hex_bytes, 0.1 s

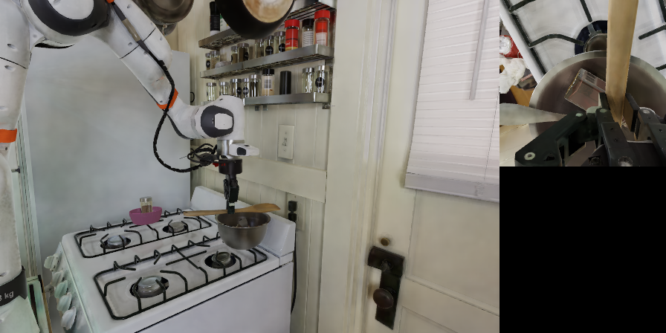R -54 279 845, 2 100 -5, -25 5 97, 19. Camera 451, 0 17 99, 100 -2 0

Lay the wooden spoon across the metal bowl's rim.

7FE805814800800800FFF
